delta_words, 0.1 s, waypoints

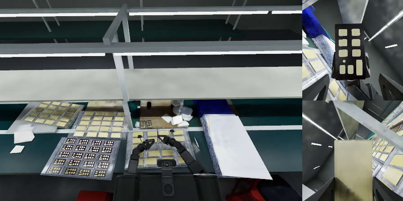R 63 1045 547, -92 -22 32, 0 83 56, 52. L 12 1059 515, 87 -28 40, 0 -82 -57, 71. Camera 1256, 0 73 68, 100 1 0

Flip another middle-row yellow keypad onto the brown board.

R right 1 up 4 away 2 tipaway 1 close 6 L left 1 down 1 near 1 tipaway 1 open 1
